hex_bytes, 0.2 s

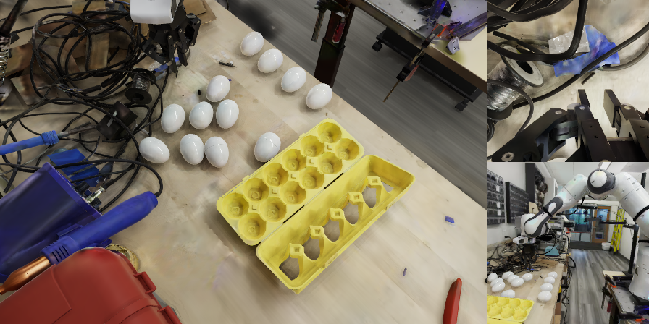R -142 561 527, 0 100 -1, 73 1 69, 23. Camera 603, 0 89 46, 100 0 0

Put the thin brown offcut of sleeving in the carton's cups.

8177F88AD800800800BD7
